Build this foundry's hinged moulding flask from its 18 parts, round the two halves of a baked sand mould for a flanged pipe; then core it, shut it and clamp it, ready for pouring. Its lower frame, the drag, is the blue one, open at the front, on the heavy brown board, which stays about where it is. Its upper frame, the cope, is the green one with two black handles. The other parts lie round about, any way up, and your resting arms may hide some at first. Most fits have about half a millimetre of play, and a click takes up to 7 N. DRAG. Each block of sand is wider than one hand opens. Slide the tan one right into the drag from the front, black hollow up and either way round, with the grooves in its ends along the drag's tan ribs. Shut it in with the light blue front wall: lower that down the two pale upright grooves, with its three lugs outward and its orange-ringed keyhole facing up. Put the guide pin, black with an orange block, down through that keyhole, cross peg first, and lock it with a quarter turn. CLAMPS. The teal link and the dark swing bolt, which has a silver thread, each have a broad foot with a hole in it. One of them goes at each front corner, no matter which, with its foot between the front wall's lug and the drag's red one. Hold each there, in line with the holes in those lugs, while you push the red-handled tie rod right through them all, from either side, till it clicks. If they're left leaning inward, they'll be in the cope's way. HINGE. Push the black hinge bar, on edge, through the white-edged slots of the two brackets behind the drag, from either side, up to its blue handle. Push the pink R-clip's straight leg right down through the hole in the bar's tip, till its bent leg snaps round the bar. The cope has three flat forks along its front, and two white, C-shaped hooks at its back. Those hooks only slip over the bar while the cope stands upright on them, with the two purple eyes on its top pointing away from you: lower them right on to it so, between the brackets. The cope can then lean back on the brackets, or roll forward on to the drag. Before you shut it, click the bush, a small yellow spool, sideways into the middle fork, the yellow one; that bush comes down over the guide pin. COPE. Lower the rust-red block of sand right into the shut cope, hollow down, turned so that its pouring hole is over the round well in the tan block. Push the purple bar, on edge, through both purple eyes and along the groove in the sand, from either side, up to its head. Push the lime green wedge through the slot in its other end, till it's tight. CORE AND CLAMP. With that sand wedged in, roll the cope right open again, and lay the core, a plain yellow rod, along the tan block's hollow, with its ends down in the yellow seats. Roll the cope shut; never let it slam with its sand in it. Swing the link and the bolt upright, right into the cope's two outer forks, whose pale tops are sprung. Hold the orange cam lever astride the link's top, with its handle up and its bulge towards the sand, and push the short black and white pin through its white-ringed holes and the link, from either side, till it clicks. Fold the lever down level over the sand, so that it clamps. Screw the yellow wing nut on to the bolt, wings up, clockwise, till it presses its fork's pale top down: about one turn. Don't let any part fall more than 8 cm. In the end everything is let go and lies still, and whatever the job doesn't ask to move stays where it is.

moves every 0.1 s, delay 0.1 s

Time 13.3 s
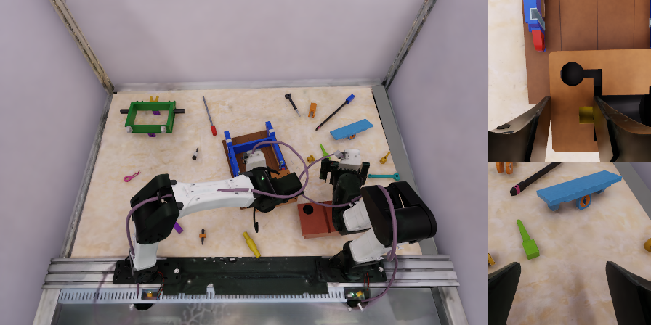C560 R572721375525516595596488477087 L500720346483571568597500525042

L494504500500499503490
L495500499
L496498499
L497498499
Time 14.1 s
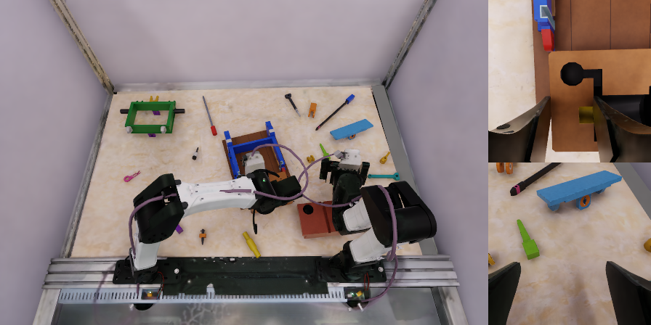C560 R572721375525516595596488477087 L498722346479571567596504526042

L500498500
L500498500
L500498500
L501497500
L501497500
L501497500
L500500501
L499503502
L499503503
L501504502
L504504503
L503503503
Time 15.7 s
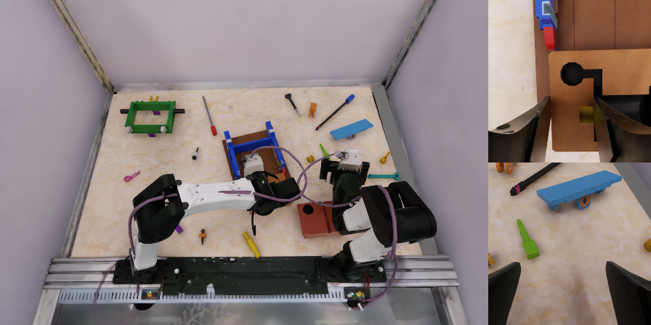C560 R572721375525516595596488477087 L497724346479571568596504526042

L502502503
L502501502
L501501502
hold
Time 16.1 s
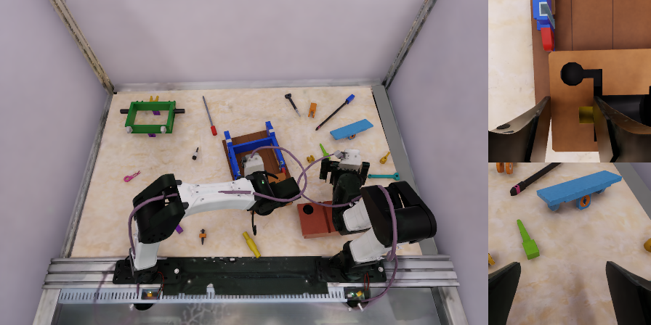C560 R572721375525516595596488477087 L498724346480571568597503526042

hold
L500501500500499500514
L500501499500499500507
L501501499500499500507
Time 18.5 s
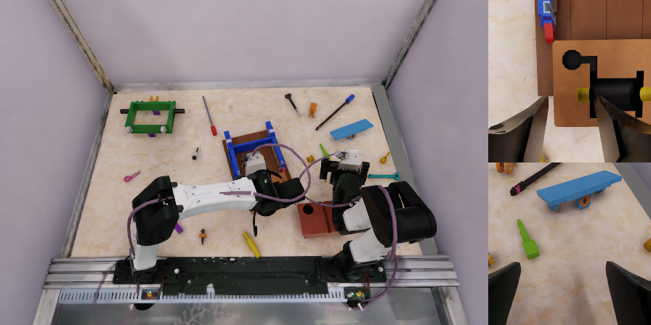C560 R572721375525516595596488477087 L499718343479570568596503527049

hold
L514488491504501501531
L527474483509501502531
L534485479511501503523
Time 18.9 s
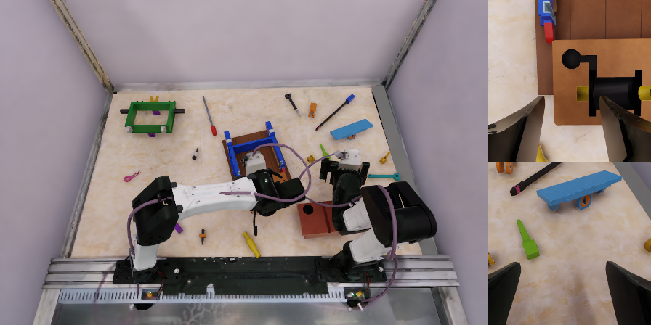C560 R572721375525516595596488477087 L501715343481570569596501526067

L529512479511500507500
L511543486508497511500
L505554493507496512500
L505549498506496508500
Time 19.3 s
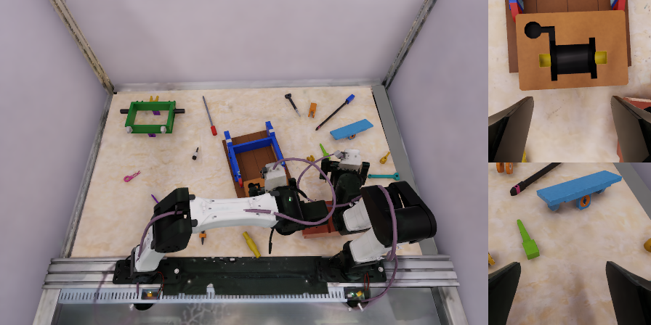C560 R572721375525516595596488477087 L512714335483563576597499523080

L507541498506497504500
L507533497505499503500
L504528503504499502500
L502525509503499501500
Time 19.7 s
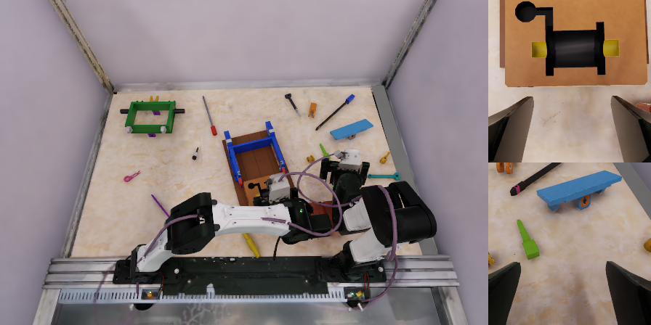C560 R572721375525516595596488477087 L514724334478559578597502526080

L499523511502499501500
L496522512502499503500
L492521514501499505500
L490519514501500506500
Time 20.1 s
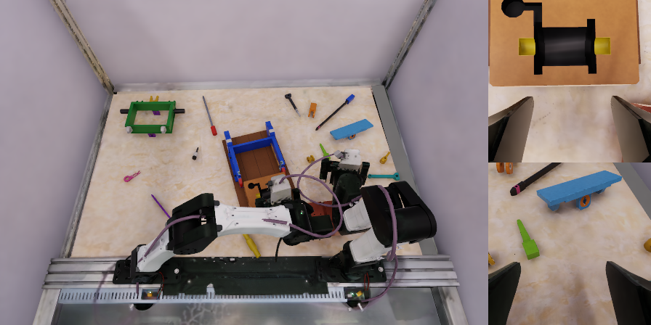C560 R572721375525516595596488477087 L516725335480559578596497527080

L489519514501500507500
L489519513500501507500
L490516513500501506500
L490515512500500506500
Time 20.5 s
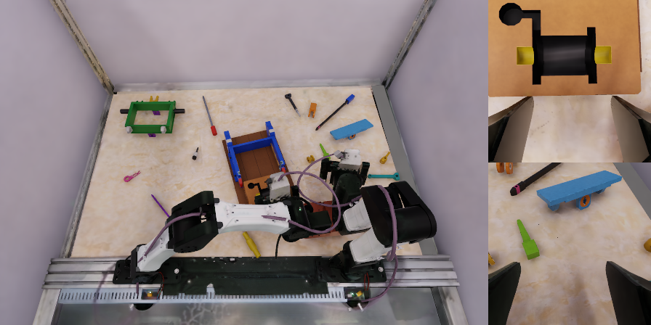C560 R572721375525516595596488477087 L515726337480558579596498527080

L490514511501500506500
L491512509501500505500
L491512507501500505500
L491512507501500505500
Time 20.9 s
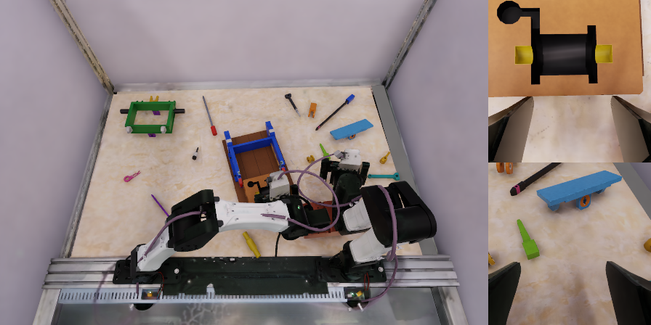C560 R572721375525516595596488477087 L515727338479558579596498527080

L491512507501500505500
L492510506501500505500
L494508505500500504500
L496506503500500503500
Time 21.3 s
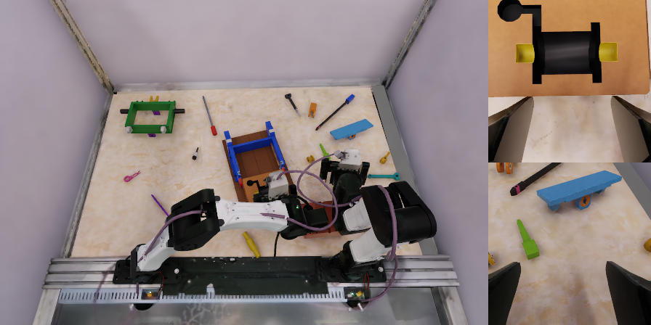C560 R572721375525516595596488477087 L514728339478558579596500527080

L497506501
L498505499
L499504499
L500503499
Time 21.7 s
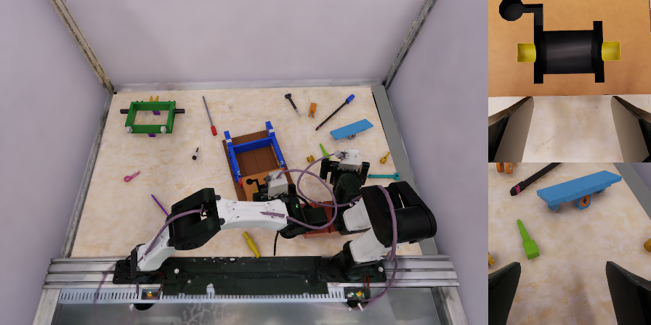C560 R572721375525516595596488477087 L513729340477557579596502527080

L500502499
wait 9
L499499503
L498499507
L497499511
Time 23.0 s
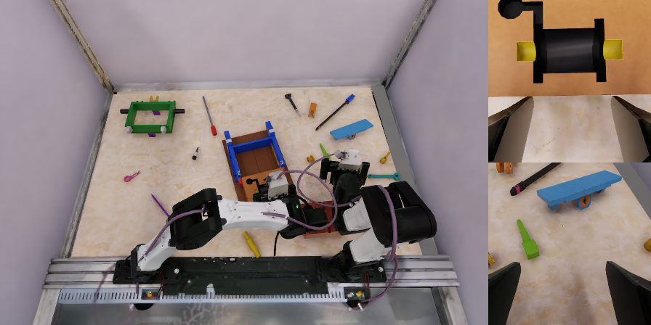C560 R572721375525516595596488477087 L513730340477557579596503526080

L496500514
L496499516
L497497516
L499494515
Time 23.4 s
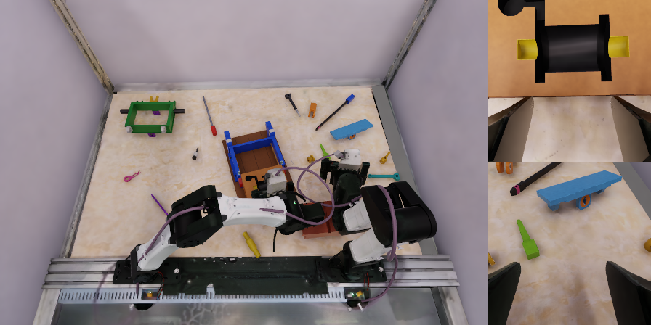C560 R572721375525516595596488477087 L511732344475557578596505527080

L500492513501500497500
L502490511501500496500
L502490511501500496500
L501490512501500496500
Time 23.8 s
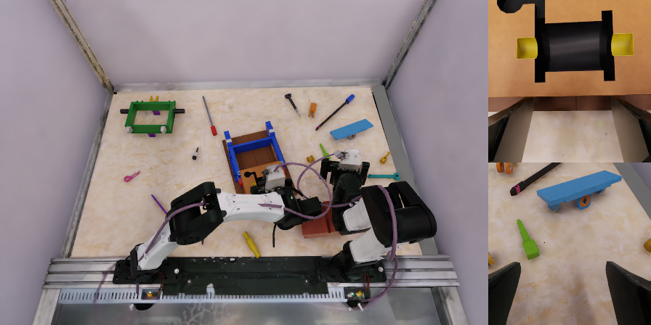C560 R572721375525516595596488477087 L510733347474557578596507527080

L501490512501500495500
L501489510501500495500
L502489507501500495500
L503488505501500495500
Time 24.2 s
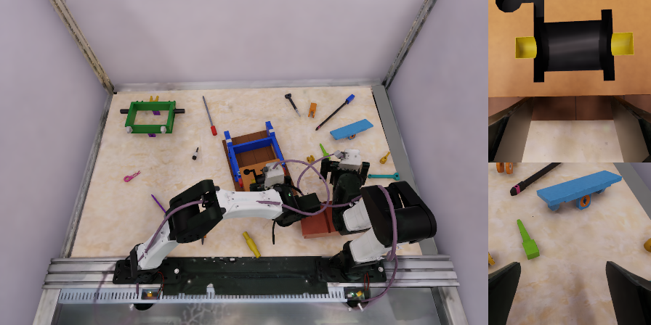C560 R572721375525516595596488477087 L509733349474557578596507526080

L503488503501500495500
L502488503501500496500
L502489503501500496500
L502489503501500496500
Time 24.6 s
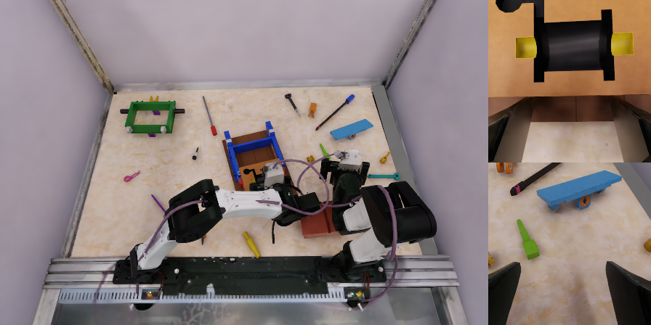C560 R572721375525516595596488477087 L509733350475557578596507526080

L503490502501500496500
L503493501501500497500
L503497500
L502501499
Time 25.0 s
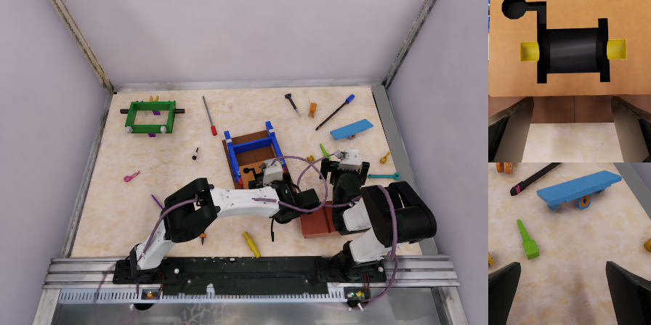C560 R572721375525516595596488477087 L509730350476557579596503526080

L501502499
L501502499
L501502499
L501502499
L501502499
L501502499
L501502499
L501502499
L501502499
L499502505
L498502512
L496502517
L494502522
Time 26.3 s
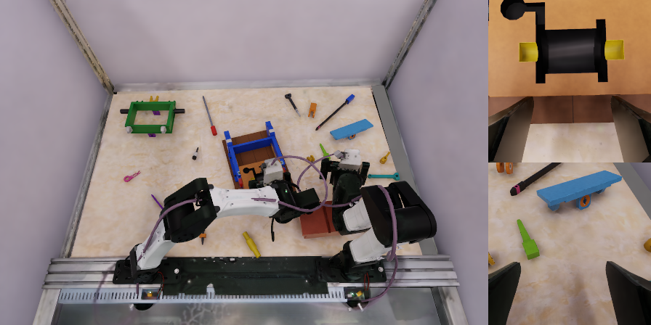C560 R572721375525516595596488477087 L510729351477557579597503526080

L492502525
L491502526
L491502524
L491501523
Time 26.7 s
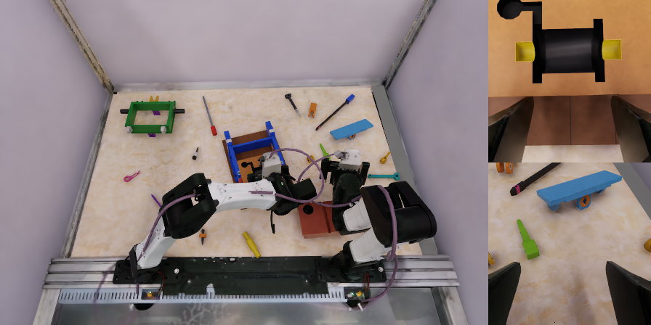C560 R572721375525516595596488477087 L508730358476557579596503527080

L492501522
L492500522
L494499517
L494499515
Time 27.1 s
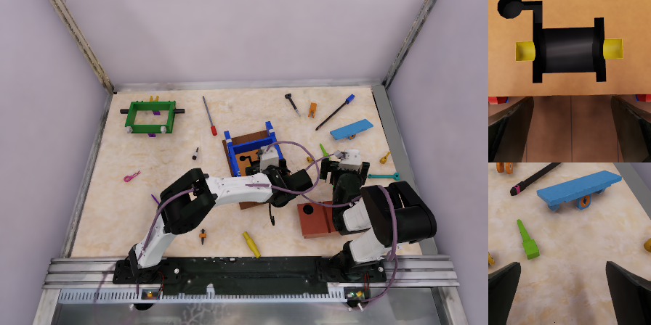C560 R572721375525516595596488477087 L507730363476556579596504527080

L495500513
L495500513
L496499511
L496499511
